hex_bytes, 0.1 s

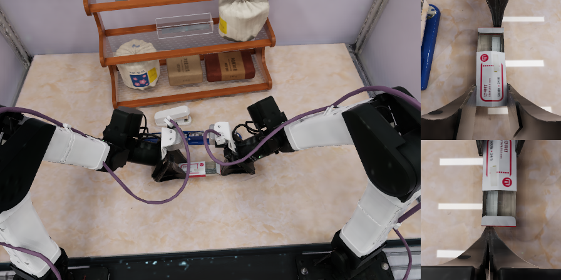R 32 712 382, -81 58 -8, -6 6 100, 0. L -65 701 386, 91 41 4, 5 -2 -100, 38. Camera 745, 0 83 56, 100 0 0

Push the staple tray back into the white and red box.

8048008047FC7FD7F7FFF8008008008008008009AF
